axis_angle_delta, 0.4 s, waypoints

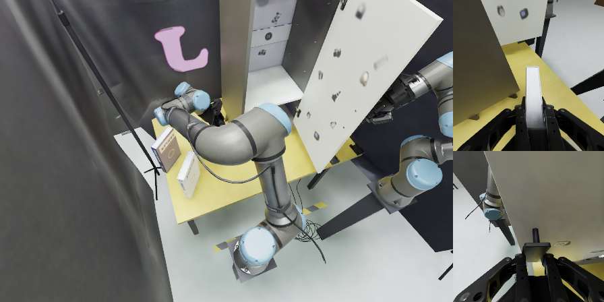R 258 -165 522, 13 69 -71, 98 -18 0, 31. L 580 274 275, -33 -54 -77, -86 51 0, 33. Camera -84 528 1173, 50 -20 -84, -36 -93 0

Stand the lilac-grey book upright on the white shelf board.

right position: 0.0 0.0 0.0; rotation: -0.37 -0.82 -0.44 0.1; gripper: 0.0
left position: -4.5 -5.6 9.0; rotation: 0.00 0.00 1.00 27.0; gripper: 0.0
